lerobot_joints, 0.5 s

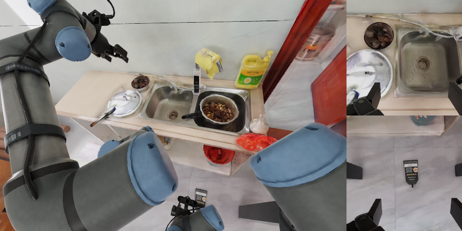R joints 37 -122 -125 -36 77 129, -104 44 710, 31 -4 -95, -2 -100 4, 87. L joints -45 -53 -111 -86 70 41, 370 454 1232, 47 -2 -88, 0 -100 2, 87. Camera -106 9 1573, 52 26 -81, 27 -95 -13
{"right_j1.pos": 37.5, "right_j2.pos": -121.7, "right_j3.pos": -125.4, "right_j4.pos": -36.0, "right_j5.pos": 77.1, "right_j6.pos": 129.1, "right_grip.pos": 100, "left_j1.pos": -45.2, "left_j2.pos": -52.9, "left_j3.pos": -111.3, "left_j4.pos": -85.6, "left_j5.pos": 70.0, "left_j6.pos": 40.6, "left_grip.pos": 99}

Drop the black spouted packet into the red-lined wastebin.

{"right_j1.pos": 33.6, "right_j2.pos": -152.3, "right_j3.pos": -103.6, "right_j4.pos": -21.4, "right_j5.pos": 85.1, "right_j6.pos": 124.0, "right_grip.pos": 100, "left_j1.pos": -45.2, "left_j2.pos": -52.9, "left_j3.pos": -111.3, "left_j4.pos": -85.7, "left_j5.pos": 70.0, "left_j6.pos": 40.6, "left_grip.pos": 100}
